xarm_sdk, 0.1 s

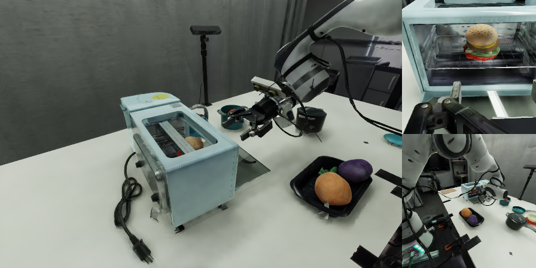R 656 175 138, 10 95 -29, 99 -11 0, 83. Camera 272 563 457, 70 -49 -52, -59 -81 -3
arm.set_servo_cartesian([656.0, 174.7, 138.1, 179.9, -73.4, 83.9])
arm.set_gripper_position(848)

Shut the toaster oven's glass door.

arm.set_servo_cartesian([652.2, 174.5, 141.3, 180.2, -73.2, 83.7])
arm.set_gripper_position(845)
